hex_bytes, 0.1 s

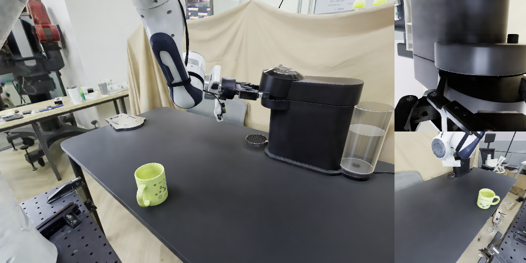R 232 200 727, 99 15 -8, 8 0 100, 84. Camera 446, -3 42 91, 100 7 0

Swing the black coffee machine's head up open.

7558057D38098047F6000
